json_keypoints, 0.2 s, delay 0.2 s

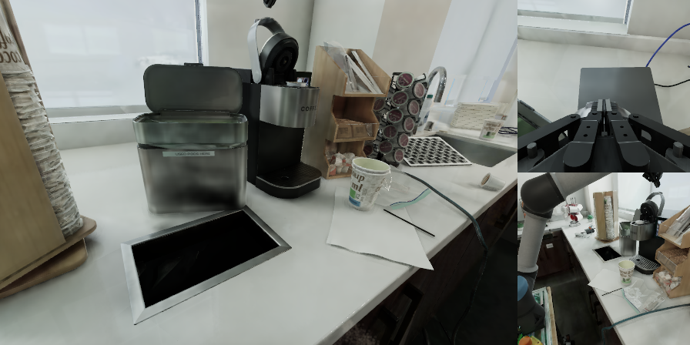R 823 76 488, 65 6 -76, 10 -100 0, 1. Camera 267 489 332, 73 -53 -42, -57 -82 5
{"arm": {"points": [745.0, 68.2, 578.5, 821.9, 86.5, 487.7, 824.0, 65.3, 487.6]}}

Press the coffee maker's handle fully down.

{"arm": {"points": [797.2, 73.5, 544.7, 870.9, 91.1, 451.1, 872.8, 71.2, 451.0]}}
